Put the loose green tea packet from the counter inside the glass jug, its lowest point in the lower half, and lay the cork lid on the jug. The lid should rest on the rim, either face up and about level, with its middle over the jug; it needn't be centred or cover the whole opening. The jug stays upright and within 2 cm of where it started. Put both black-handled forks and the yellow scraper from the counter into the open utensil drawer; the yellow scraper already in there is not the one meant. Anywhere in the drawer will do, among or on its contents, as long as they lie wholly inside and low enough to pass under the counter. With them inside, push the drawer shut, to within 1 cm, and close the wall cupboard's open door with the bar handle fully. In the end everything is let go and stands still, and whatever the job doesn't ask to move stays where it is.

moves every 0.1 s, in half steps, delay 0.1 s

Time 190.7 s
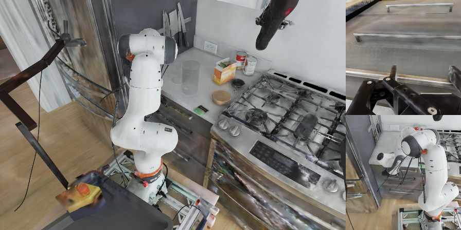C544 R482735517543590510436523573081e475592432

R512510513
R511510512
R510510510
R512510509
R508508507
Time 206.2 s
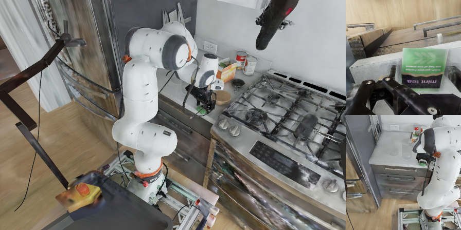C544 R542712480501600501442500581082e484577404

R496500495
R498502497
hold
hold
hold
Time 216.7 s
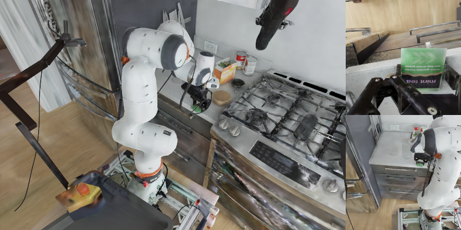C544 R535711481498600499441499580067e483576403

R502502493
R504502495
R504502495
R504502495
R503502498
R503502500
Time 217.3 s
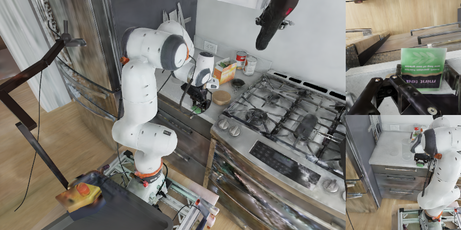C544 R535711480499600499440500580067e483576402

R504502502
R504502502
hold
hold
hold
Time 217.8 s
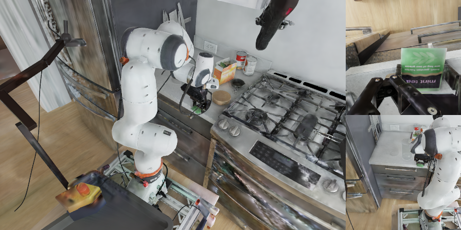C544 R536712480500600500440500580067e482576402

hold
R501500502499502498515
R501500502499502498515
R500498503500502500515
R498498501500500500510
hold
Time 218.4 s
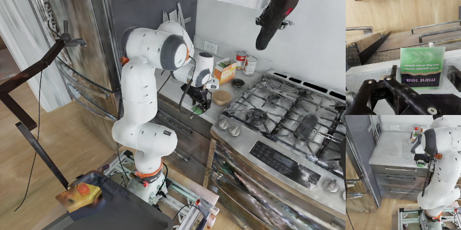C544 R536712480500600500440500580081e482576402

R498496501
R498466501
R499436498499498498500
R502426476488484491500
R504426452479470486500
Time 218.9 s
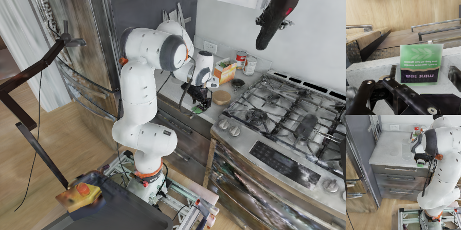C544 R537708480502600500439501579081e482575399

R501444437470458477500
R497462432466450471500
R482478439464448465500
R469486446465446459500
R463488458468448457500
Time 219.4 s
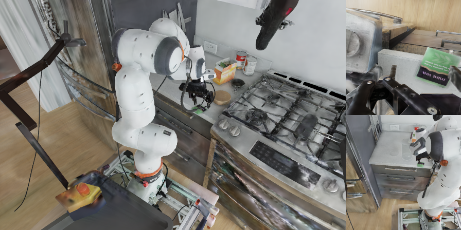C544 R539700471524596487422527556081e478573391

R459490466470448453500
R460490473475450449500
R462492479478452447500
R464494485483454443500
R467496490486454441500
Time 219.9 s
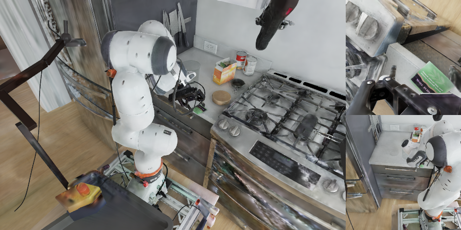C544 R533700467558580487423560522081e473572387

R469498496489456438500
R470500500492456439500
R469504506496456438500
R470510510499456438500
R468514514505456439500
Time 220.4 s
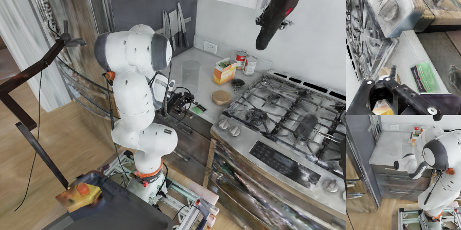C544 R528700467586551507449586498081e469573390

R466518518509456438500
R466520521513456440500
R462524523514456442500
R466526521513462450500
R469528518512468459500
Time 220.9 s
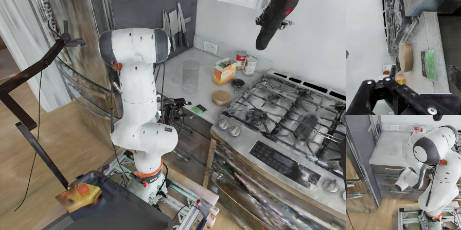C544 R523700470592515535485599496081e468576406

R477524512508480474500
R484520509504490485500
R492510509501496492500
R493502510501500492500
R494498509500500493500
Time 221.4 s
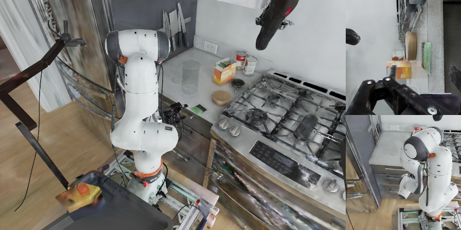C544 R520703471589502546497600500081e468583421

R495500506500500493500
R495504504
R498506501
R499504498
hold
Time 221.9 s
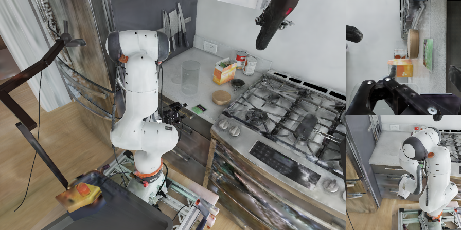C544 R519703472588500547500600500081e468585423

hold
R502496496
R502496496
R500496497
hold
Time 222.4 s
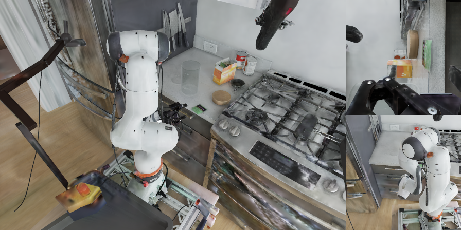C544 R519704472589499546501600500081e468585424

hold
hold
hold
R509510506500500500460
R517524510500500500460
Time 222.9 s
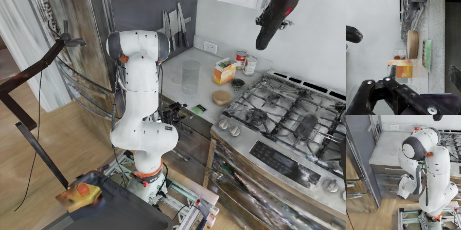C544 R519704472589499546501600500081e468586424

R528534517500500500460
R538544521500500500469
R546540525500498500478
R553534528500498503487
R550526523
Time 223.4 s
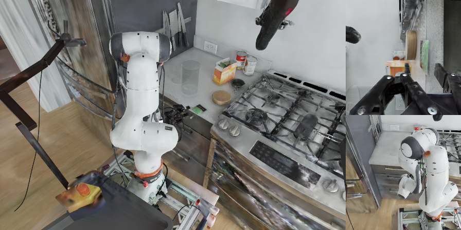C544 R523706474589499545501600500041e469588427

R544520519
R536520515
R530520513
R523522510
R518524507
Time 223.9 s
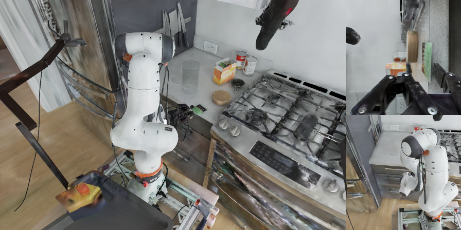C544 R528706477589497545502600501039e472589429

R515524506
R514524505
R514524505
R514524505
R512522503
R510516503
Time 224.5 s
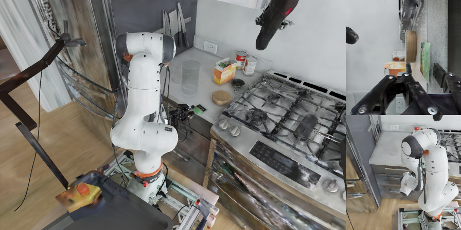C544 R529708477589499546501600501039e473589429

R504510502
hold
hold
hold
hold
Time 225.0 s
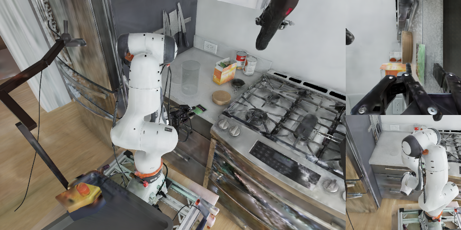C544 R530710478589500546500600500039e474590430

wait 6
R497498500502500499460
R497498500500500497460
R497498500499500498462
R497498500499500498471
R497498500499500498480
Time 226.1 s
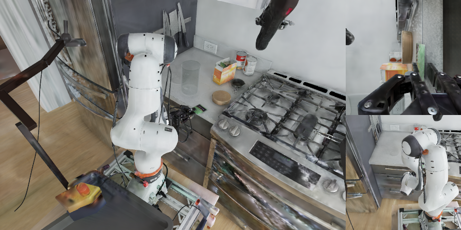C544 R530710478589500546500600500015e474590430

R499498498499500498489
R499480498499502498495
R498462497
R500440500496508505500
R503422500493516510496
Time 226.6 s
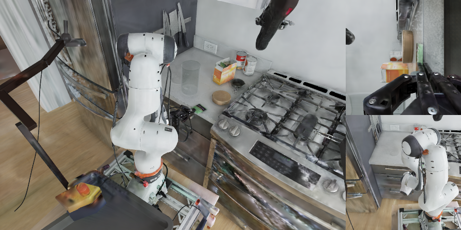C544 R530709478589500546500600500003e474589428

R508396504486530525496
R515372506483538538496
R518350511483540548496
R522334513483536555496
R523330510486526558496
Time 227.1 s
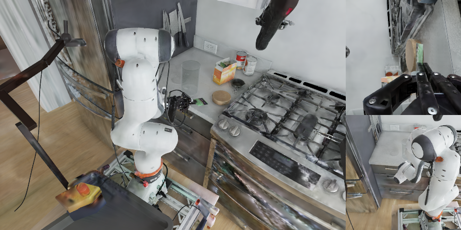C544 R532693481595520526481598494003e471577405

R522334506487518562496
R518340511489510563496
R513348518489506563496
R505358534492504563496
R503368548492504563496
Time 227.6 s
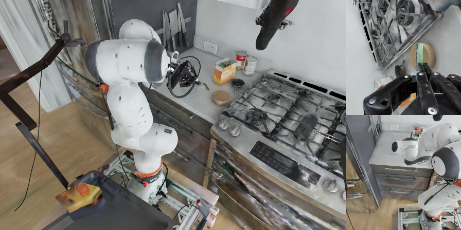C544 R534664484582557510444582492003e467572374

R497382567494504562496
R493392578491504562496
R487410587488504561496
R481424599487504562496
R478446611487502562496
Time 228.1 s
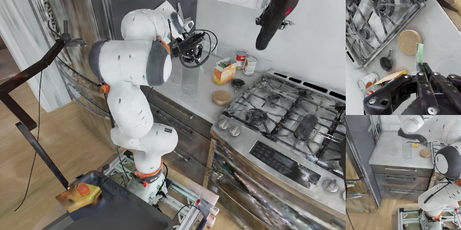C544 R532642494552585508415553493003e470572375

R477458620487502562496
R478476624485500561496
R476486625487500560496
R481492612490498550496
R486494595491498542496
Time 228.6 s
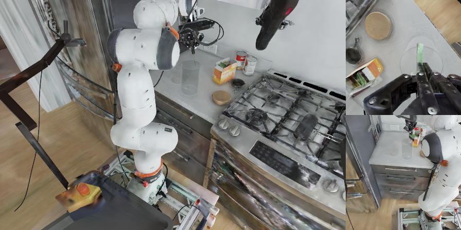C544 R525636513515599503401515494003e476574397

R499492563492498526496
R509488536495498516496
R512484516496498508496
R512482503
R512482499
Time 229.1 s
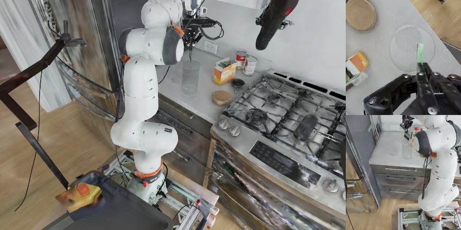C544 R523637523502600501400502493003e480580412

R510486497
R510490497
R507496500
R504500502
hold
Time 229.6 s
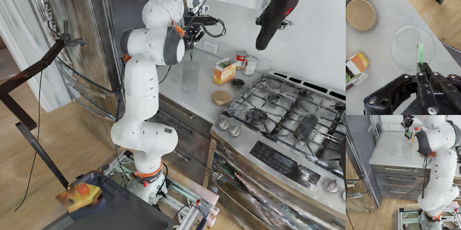C544 R524635522500600500400500493003e481580413

hold
hold
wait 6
R498516494
R498530491
R499546488
